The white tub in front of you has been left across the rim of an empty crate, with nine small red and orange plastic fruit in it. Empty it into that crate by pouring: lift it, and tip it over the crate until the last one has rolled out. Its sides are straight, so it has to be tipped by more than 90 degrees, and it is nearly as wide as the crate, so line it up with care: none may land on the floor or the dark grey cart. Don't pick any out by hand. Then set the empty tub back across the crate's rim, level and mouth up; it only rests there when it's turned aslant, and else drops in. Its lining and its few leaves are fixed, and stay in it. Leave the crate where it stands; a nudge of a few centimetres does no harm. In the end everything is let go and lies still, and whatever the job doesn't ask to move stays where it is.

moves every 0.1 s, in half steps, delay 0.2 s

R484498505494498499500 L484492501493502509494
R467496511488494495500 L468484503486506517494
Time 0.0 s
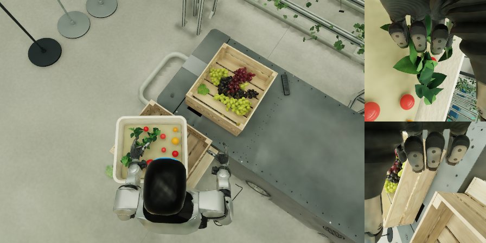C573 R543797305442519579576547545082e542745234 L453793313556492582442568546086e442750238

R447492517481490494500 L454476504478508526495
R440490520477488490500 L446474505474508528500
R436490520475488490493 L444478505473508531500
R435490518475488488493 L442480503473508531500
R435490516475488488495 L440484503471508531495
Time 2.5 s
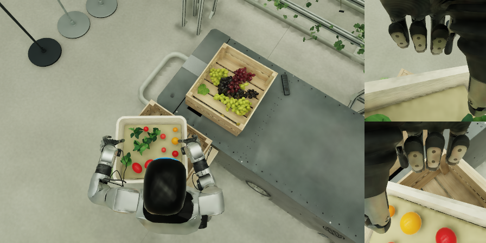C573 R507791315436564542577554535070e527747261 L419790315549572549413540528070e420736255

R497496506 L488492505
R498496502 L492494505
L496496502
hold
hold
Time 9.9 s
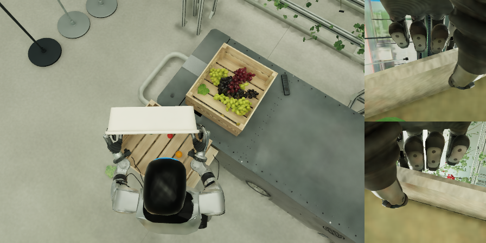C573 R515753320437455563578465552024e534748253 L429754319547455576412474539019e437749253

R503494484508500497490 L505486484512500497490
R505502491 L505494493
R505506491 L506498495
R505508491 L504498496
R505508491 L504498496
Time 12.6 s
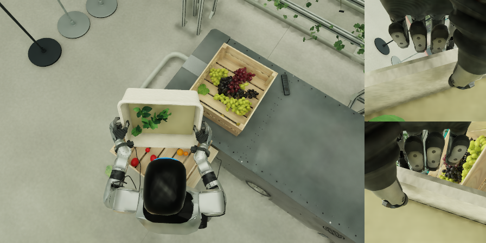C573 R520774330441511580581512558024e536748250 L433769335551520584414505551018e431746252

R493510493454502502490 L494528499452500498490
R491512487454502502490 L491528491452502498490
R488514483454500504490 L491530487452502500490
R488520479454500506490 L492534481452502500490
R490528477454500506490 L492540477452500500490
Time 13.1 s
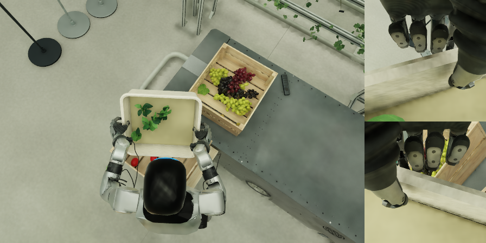C573 R519778328442539571581531550024e536747255 L432775335552547571415523546018e428742258

R488534475454500506490 L491546469452498502490
R489542471452500506490 L490550461450498503490
R489544467452500506490 L488552453448498503490
R487544465452498506490 L487552451448496503490
R489544463454498506490 L487554443450496501490
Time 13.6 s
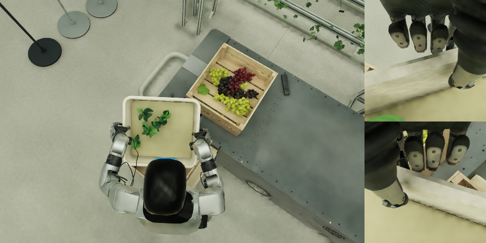C573 R518786322441561553581547536023e533745263 L432784329550570551414536535018e428739265

R488546459454496504490 L486556437450494501490
R489552469462498503490 L491560449458494500490
R492550483470498503490 L491556465468494501490
R493548491480498504490 L492552475476496500490
R491536493486498503490 L493538485482498502490
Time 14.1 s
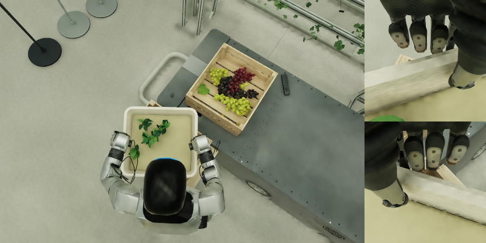C573 R517797315439574530579557521023e531743269 L430796319548583527413544520018e431738271

R494530497492500503490 L493532491488498501490
R492522501494498503490 L493526493492498501490
R490520503 L491522495494498501490
R490516505 L492518497
R492512505 L492512497
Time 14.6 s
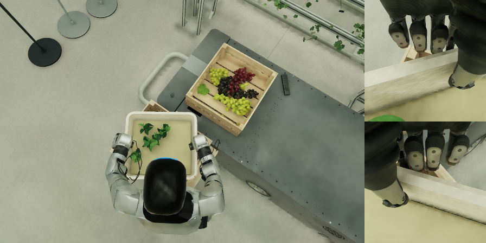C573 R517804313439575524579559516023e530740274 L431803318548585521412545516018e435738275

R492510505498500504490 L492512497
R492510505 L494512499496500500490
R492512505 L494514499
R494508503 L494510497
R492506501 L493508493
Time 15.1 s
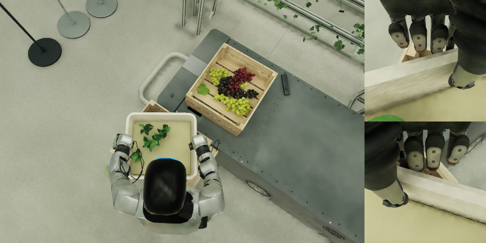C573 R517807314439576524579559516023e528739276 L430806318548585521412546515018e438738276

R492506497 L493504491
R494506497 L495504490
R492506497 L495504490
R493506495 L495504490
R493506495 L495504490
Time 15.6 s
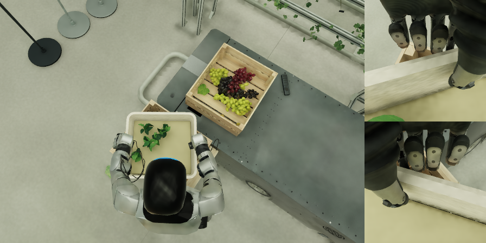C573 R517807315439576523579559516023e527738277 L430806319548585522413546515018e439737278

R494506497 L495502492
R493506495 L495502492
R493506495 L497502494
R492506497 L497502494
R493506495 L495502494
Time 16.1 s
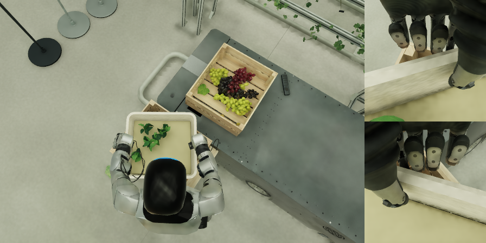C573 R517807315439576523579559516023e527738277 L430806319549585521413546516018e439737278

R493506495 L497502494
R494506497 L497502494
R493506495 L498502496
R493506495 L495502494
R494506497 L498502496
R493506495 L498502496
R493506495 L498502496
R492506497 L498502496
R493506495 L498502496
R493506495 L498502496
R492506497 L498502496
R493506495 L498502496
R493506495500500504525 L498502496498498500529
R492506497500500504525 L498502496498498500529
R493506495498500504518 L498502498498500500521
R488498503 L510492519506504499505
R488496505 L510492519506504499500
R492496505 L509494515506502497500
R494498503 L509496511
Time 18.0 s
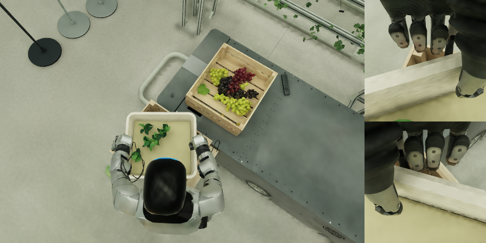C573 R517808313438575523578561515042e528739275 L429807316547586518412546513041e438738277

R498480504514498499518 L503478508514500499518
R505462506524500500518 L496462504524500498518
R501438514538500501521 L503440512536500495521
R496422524546500502515 L510428523546500494515
R497418530550500501515 L509420533550500495516
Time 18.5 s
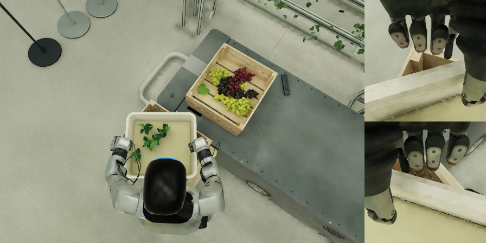C573 R518804313439573530579557522065e531743269 L427803316547584527412543519064e433739270

R499418534550500501510 L505418538552500495511
R500420540550500499505 L502418542550498495506
R500422542550500499500 L500418544550498495500
R504430542544500500500 L498426544546498498500
R503440538538500499500 L496434541542498498500
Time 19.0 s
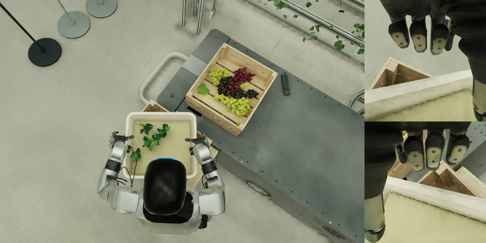C573 R517788319438557553578547541079e535747258 L429788322549569554413536534079e426741259

R502462526524502500500 L494458527526498498500
R503482512512502499500 L493478513512498499500
R506494501 L492490503
R506498499 L492492501
R506498499 L492494501
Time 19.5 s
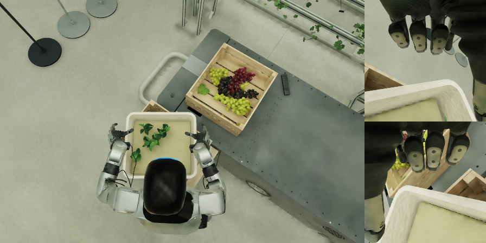C573 R516781324437548562578540548079e536747257 L430781327550558564414531540079e426741256

R506498501 L492494501
R504498500 L492496501
L496498498
hold
hold
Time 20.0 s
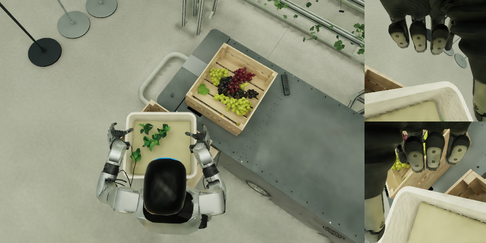C573 R517781324438548562578539548079e536747256 L429780327550558565413531539079e426741256

hold
hold
hold
hold
hold
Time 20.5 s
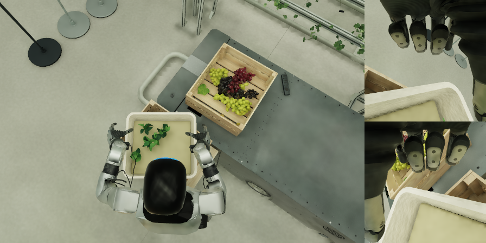C573 R517781324438548562578539548079e536747256 L429780327549558565413531539079e426741256

hold
hold
hold
hold
hold
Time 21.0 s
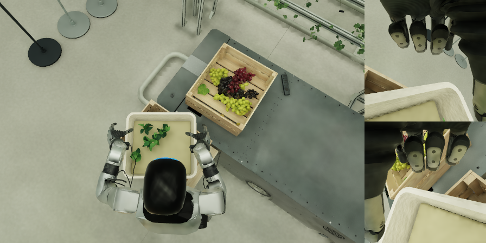C573 R517781324438548562578539548079e536747256 L429780327549558565413531539079e426741256

hold
hold
hold
hold
hold
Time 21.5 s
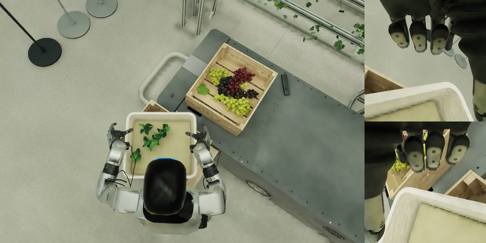C573 R517781324438548562578539548079e536747256 L429780327549558565413531539079e426741256

done
